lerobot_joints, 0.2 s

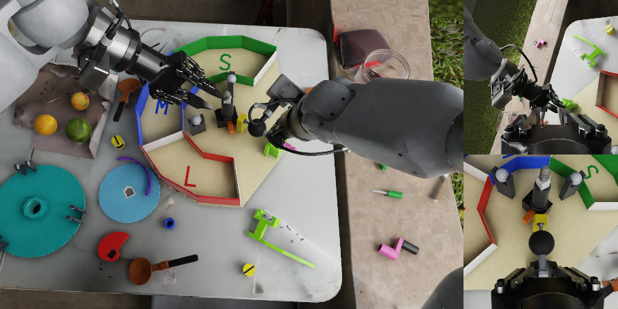R joints -103 -73 47 107 118 -16 -11, 499 -98 74, 26 26 -93, 82 -56 7, 12. L joints 135 41 -116 -91 -35 -35 64, 464 14 281, -8 -74 -67, -31 66 -69, 27. Camera 122 -27 896, 37 1 -93, 4 -100 0
{"right_j1.pos": -103.4, "right_j2.pos": -73.3, "right_j3.pos": 46.9, "right_j4.pos": 106.8, "right_j5.pos": 117.5, "right_j6.pos": -15.6, "right_j7.pos": -11.1, "right_grip.pos": 14, "left_j1.pos": 135.2, "left_j2.pos": 40.9, "left_j3.pos": -115.8, "left_j4.pos": -91.1, "left_j5.pos": -35.4, "left_j6.pos": -35.0, "left_j7.pos": 63.8, "left_grip.pos": 31}

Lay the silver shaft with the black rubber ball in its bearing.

{"right_j1.pos": -104.3, "right_j2.pos": -72.3, "right_j3.pos": 48.5, "right_j4.pos": 106.2, "right_j5.pos": 117.1, "right_j6.pos": -16.9, "right_j7.pos": -10.6, "right_grip.pos": 0, "left_j1.pos": 135.2, "left_j2.pos": 40.9, "left_j3.pos": -115.8, "left_j4.pos": -91.1, "left_j5.pos": -35.4, "left_j6.pos": -35.0, "left_j7.pos": 63.8, "left_grip.pos": 31}
